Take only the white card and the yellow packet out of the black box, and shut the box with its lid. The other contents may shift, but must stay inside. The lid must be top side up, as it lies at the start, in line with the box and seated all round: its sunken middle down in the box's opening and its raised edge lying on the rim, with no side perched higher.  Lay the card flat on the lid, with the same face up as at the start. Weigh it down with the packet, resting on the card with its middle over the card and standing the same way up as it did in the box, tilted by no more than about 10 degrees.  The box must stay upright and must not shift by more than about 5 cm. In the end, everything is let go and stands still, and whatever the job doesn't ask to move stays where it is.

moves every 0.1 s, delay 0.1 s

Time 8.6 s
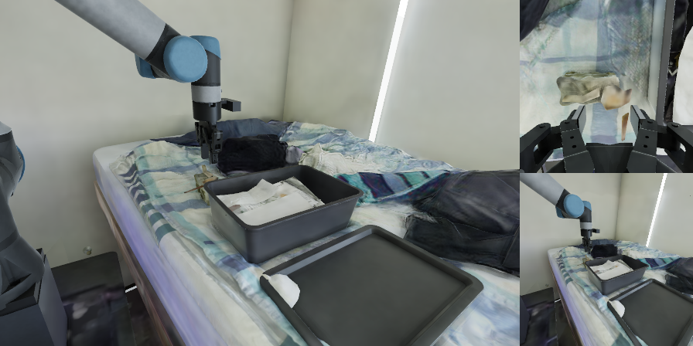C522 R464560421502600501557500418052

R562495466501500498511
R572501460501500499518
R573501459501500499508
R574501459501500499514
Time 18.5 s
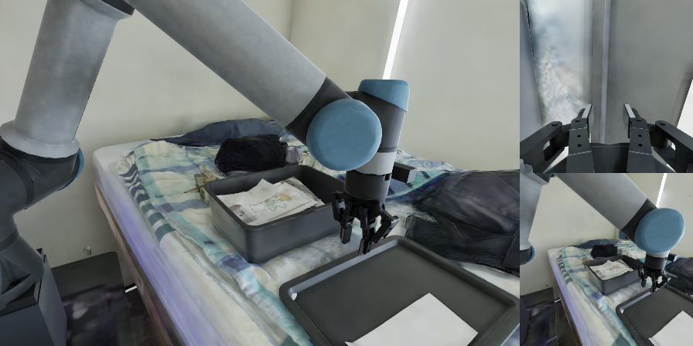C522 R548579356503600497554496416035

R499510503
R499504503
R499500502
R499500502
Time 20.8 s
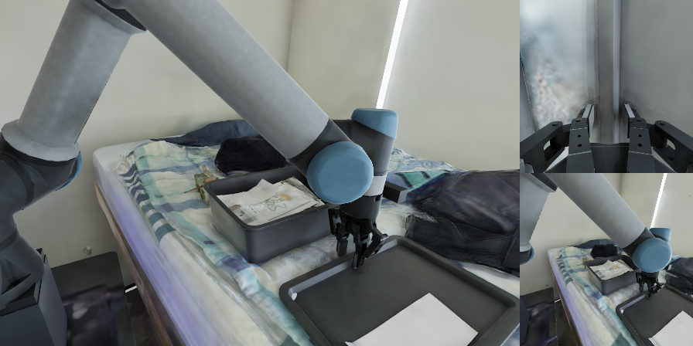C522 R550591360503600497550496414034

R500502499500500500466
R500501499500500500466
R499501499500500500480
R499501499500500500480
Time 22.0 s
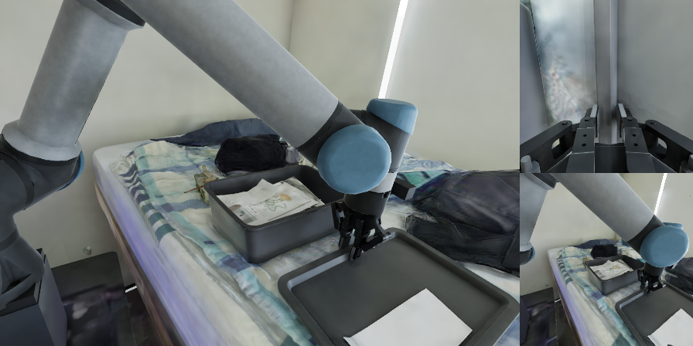C522 R548584360495600508551510414020

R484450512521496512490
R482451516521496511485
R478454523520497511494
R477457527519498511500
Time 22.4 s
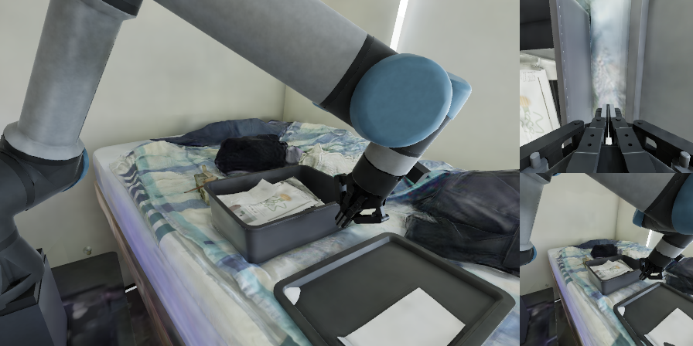C522 R542569364479592533551539423001

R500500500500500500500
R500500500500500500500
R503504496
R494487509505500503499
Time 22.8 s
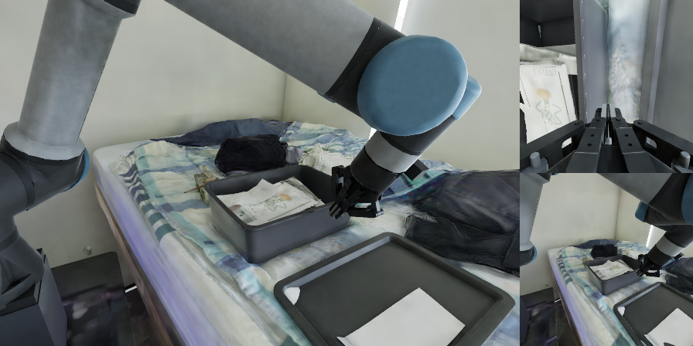C522 R539565367474588539549547426001

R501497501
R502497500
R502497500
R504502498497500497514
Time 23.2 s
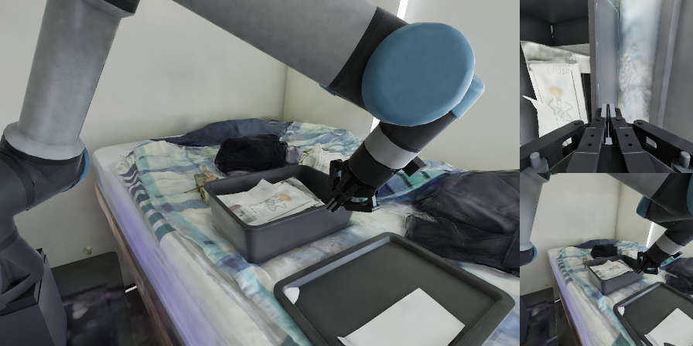C522 R538564368472587541548549427001

R505507497494500496500
R511520492486501491516
R516529489481502487505
R519536486477503484515
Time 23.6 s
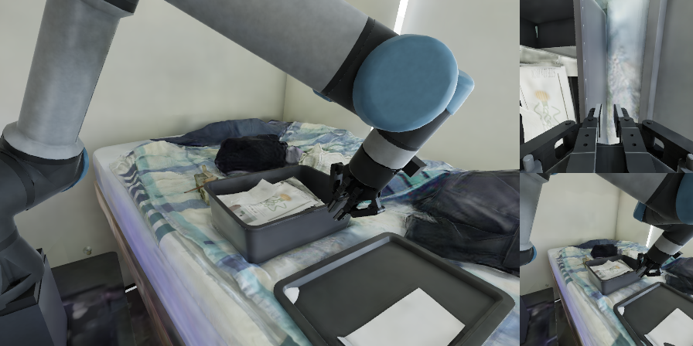C522 R541568366479593532551538423016

R519535487477503485513
R513527491482502489517
R509520494488502492506
R503509499495501497500
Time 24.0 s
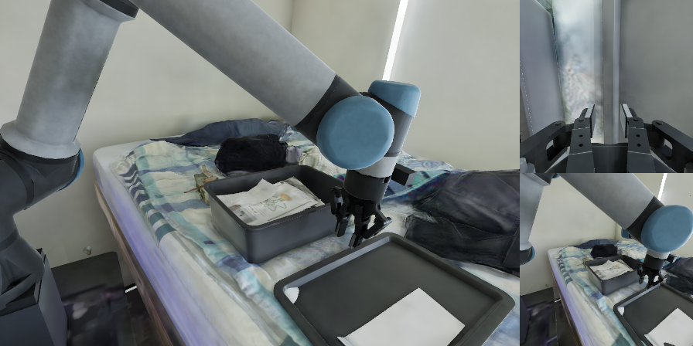C522 R547579361497600507552508415032

R501505501
R499501502
R499501501
R499501502
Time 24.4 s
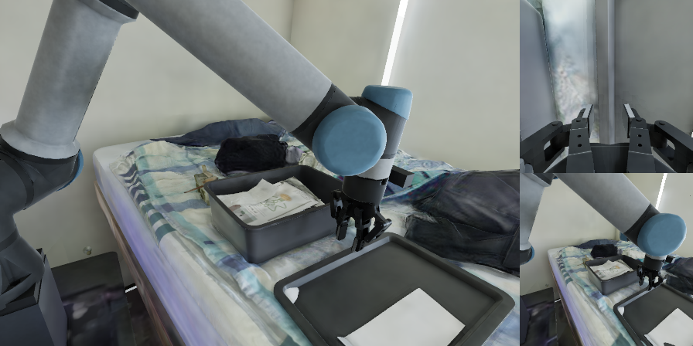C522 R548581361499600504551504414034

hold
hold
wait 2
R500506500
R499511500
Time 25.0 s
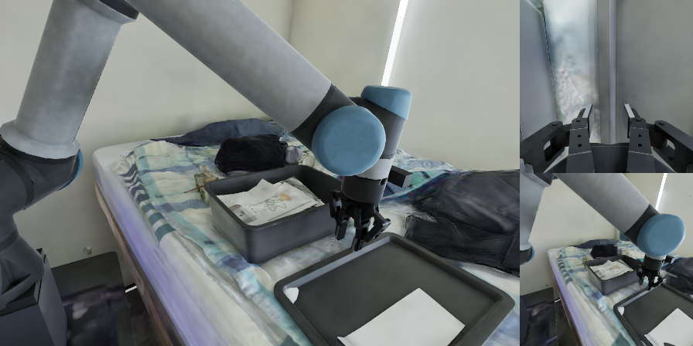C522 R548581361499600504552504414034

R498520501
R497525501
R498523501
R499517501
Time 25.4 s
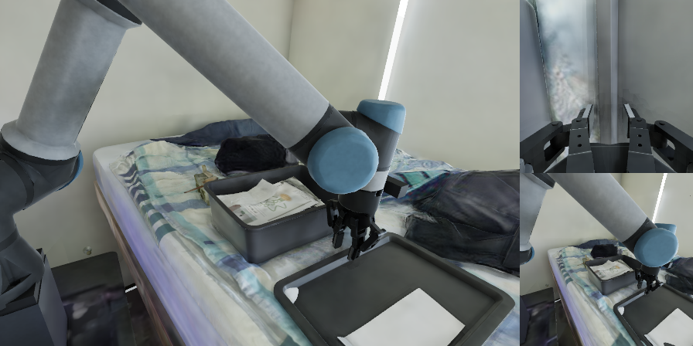C522 R547588361499600504552504414034

R500509501
R500505501
hold
hold
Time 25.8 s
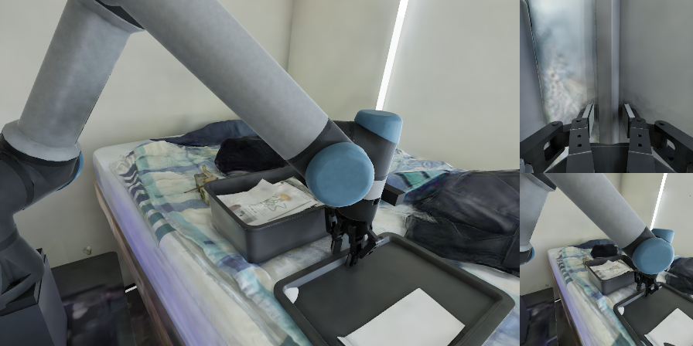C522 R547591362499600504552504414034

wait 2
R500501500500499500466
R500501500500499500466
R500501500500499500466
R499499500500500500479
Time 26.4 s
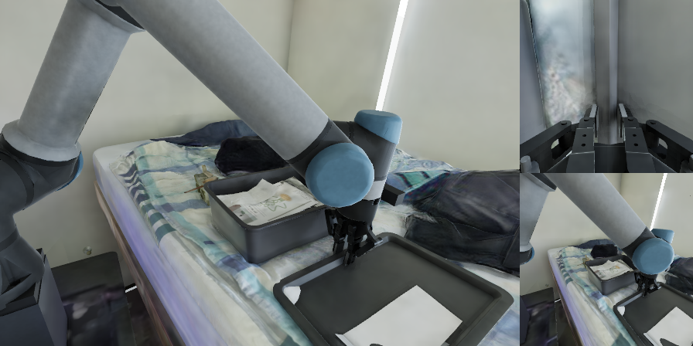C522 R547591362499600504552504415021

R499499500500500500479
R499499500500500500479
hold
R499495500502500501490
R499491500504500502490
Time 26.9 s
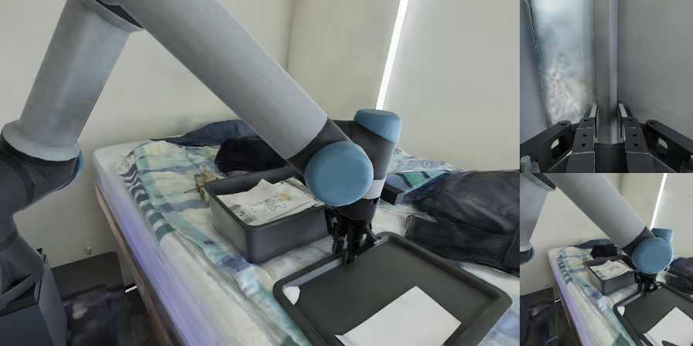C522 R547591362499600504552504415021

R498479501509499504490
R497469501512499506490
R495457503517498509490
R493453503519498511490
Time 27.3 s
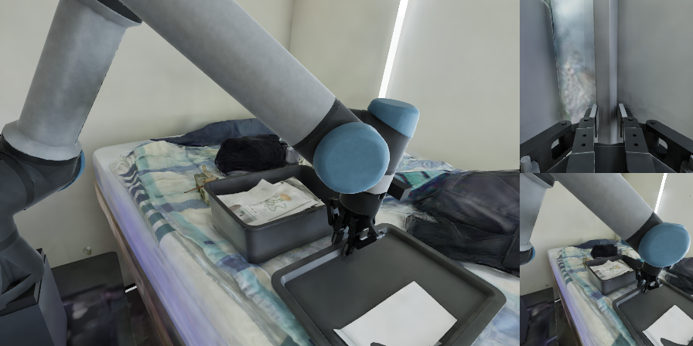C522 R545584363492598515552517417021

R489451507521498512490
R486452510521498512490
R482455518520498512490
R480458522520498511490
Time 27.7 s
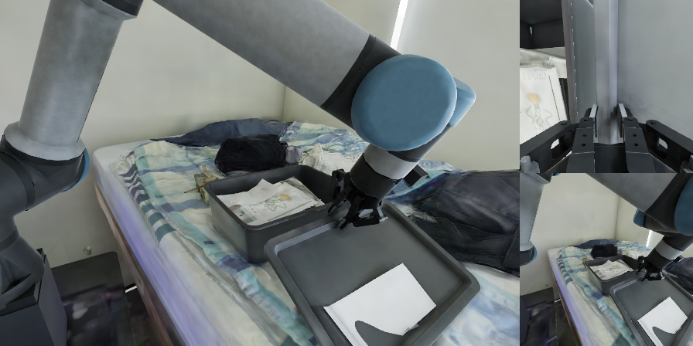C522 R540568366476589539549546426021

R479466528516499510490
R480471529513500508490
R482480529507500506490
R483485527504500504490
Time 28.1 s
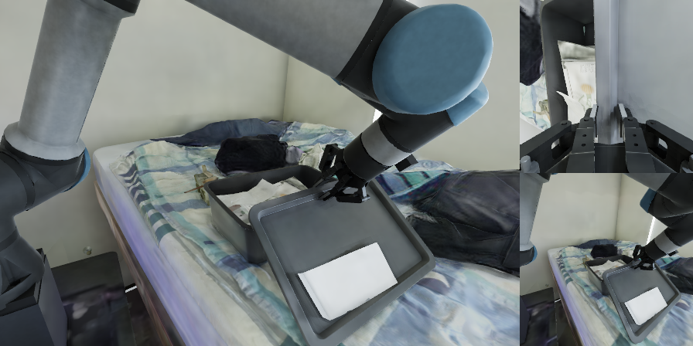C522 R532557376464576554543565437021

R486493523497500500490
R488497519493500497490
R491502514486500491490
R493505511483500488490
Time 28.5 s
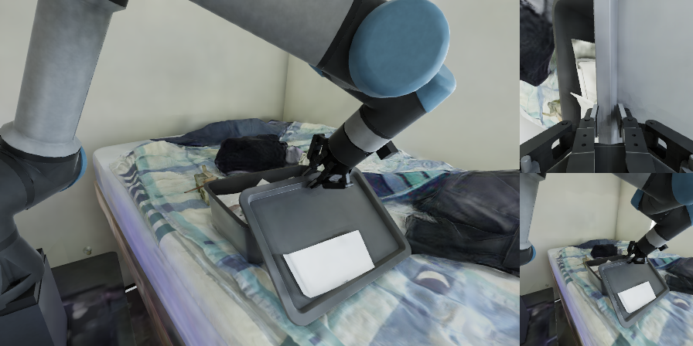C522 R527556384464578551543562435020

R493508511480500486490
R492509513480500487490
R489510517479500487490
R487510519479500486490
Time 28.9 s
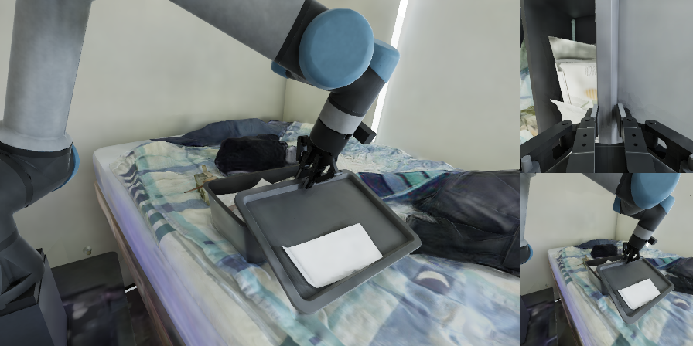C522 R525559388479593530552537423020

R481510528480499487490
R476511536482499488490
R471509545487499491490
R469507547491500493490
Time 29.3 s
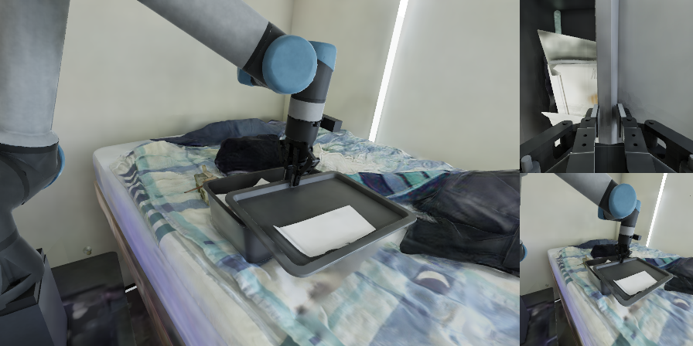C522 R518563398494600506556508418019

R471502544495500497490
R474499539497500498490
R483497526
R489498518
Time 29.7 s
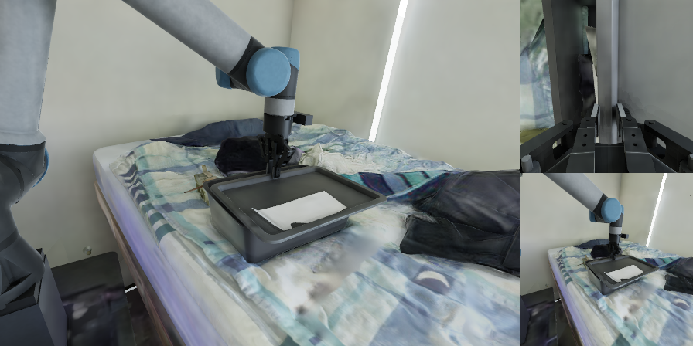C522 R507565413499600499556500417019

R496498507
R498498504
R501498501
R501498500
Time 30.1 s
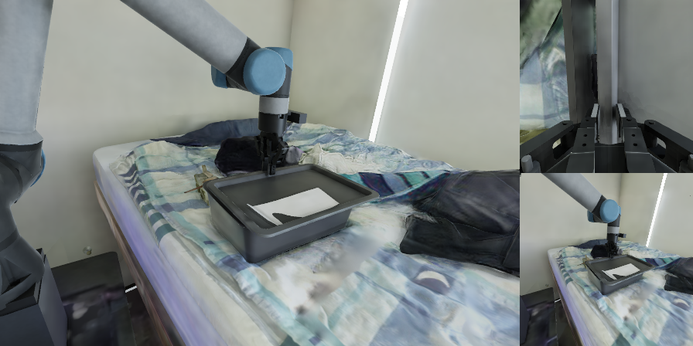C522 R505565416499600499556500417019

R501498500
R501498500
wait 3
R499499503
R497499507
R493500513499501500490
R490500518
R489502519
R490503518
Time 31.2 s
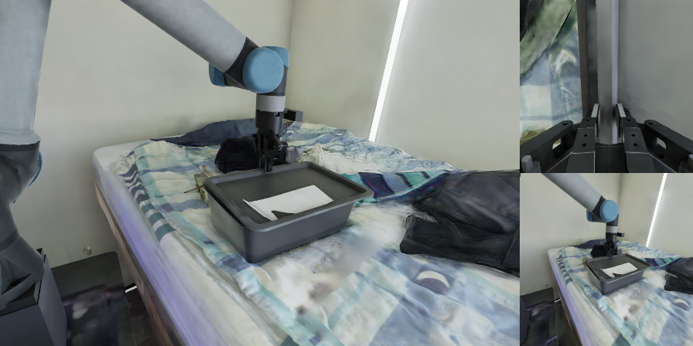C522 R503564420499600499556499417018

R492504514
R493504511499500499490
R496503506499500499518
R498502503500500500518
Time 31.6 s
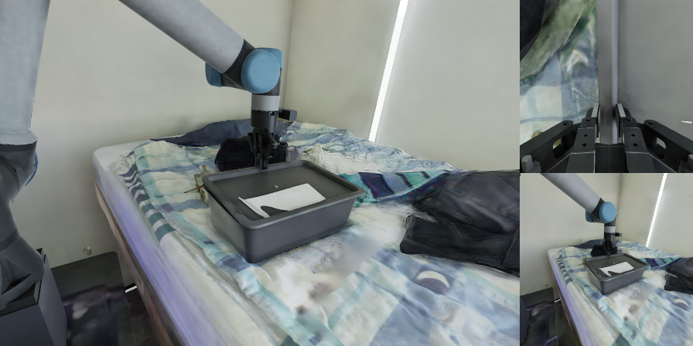C522 R500565425500600498556498417018

R500502501500500500518
R500502501500500500511
R500502500
R499502500
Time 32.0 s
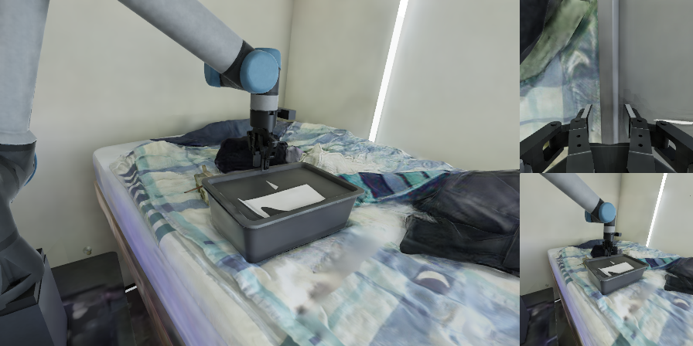C522 R500565425501600498555498417036

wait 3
R499493500
R499485500
R490479500
R482478499
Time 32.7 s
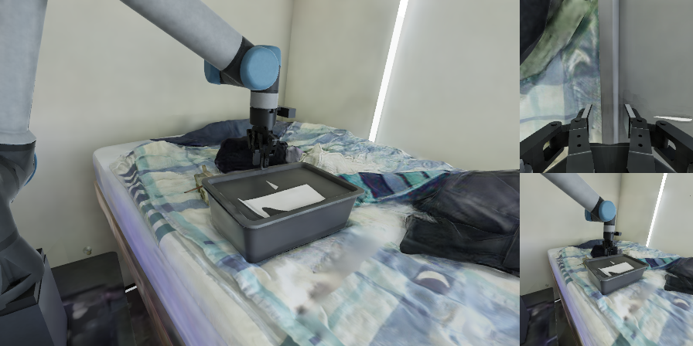C522 R499563425500600498556498417036

R460485498501500499507
R444491497501499499507
R429497496502499498513
R426497496502499498507
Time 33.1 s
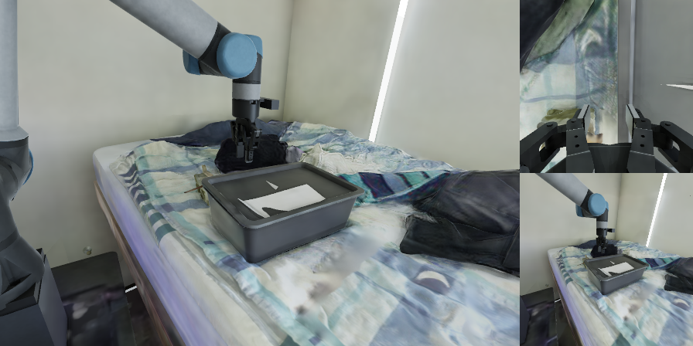C522 R484558424501600499556499417042

R437500497502499498509
R450503498
R473510499
R485515499
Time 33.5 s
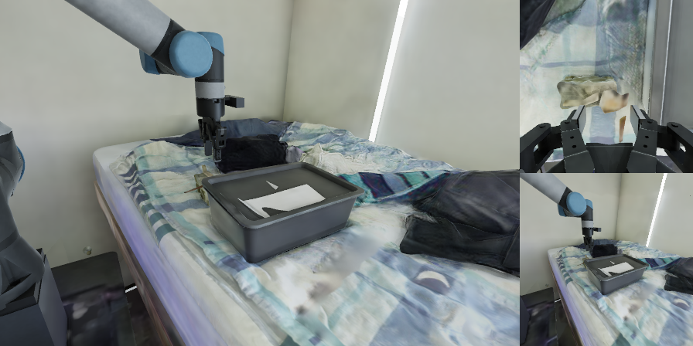C522 R463559422502600500557499418052

R496511500
R498505500
hold
hold
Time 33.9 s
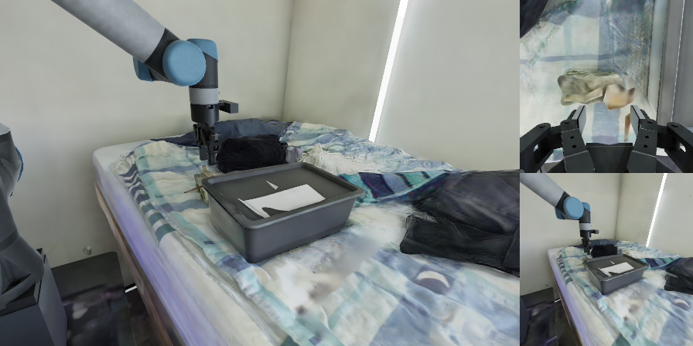C522 R461562422502600500557499418052

R499507499502501499500
R498513498504501499500
R497526497506502499500
R497534496507502499500
R498532497505502499500
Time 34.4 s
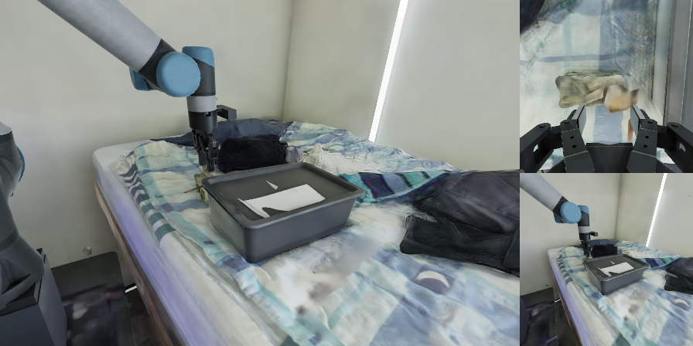C522 R460568422503600506556503417052

R500523499
R502510500
R501505500
hold
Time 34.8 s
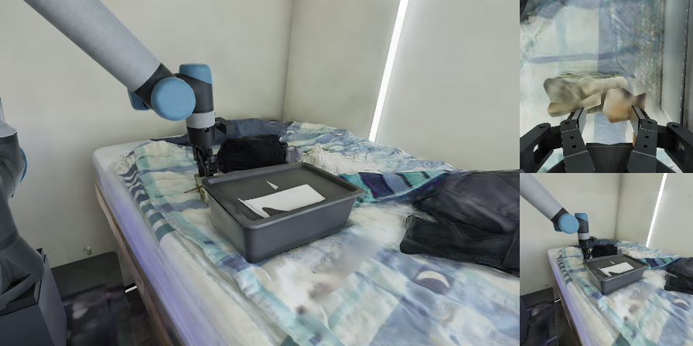C522 R460576421504600509555505417052

hold
R500500499500500500460
R500500499500500500460
R500500500500500500460
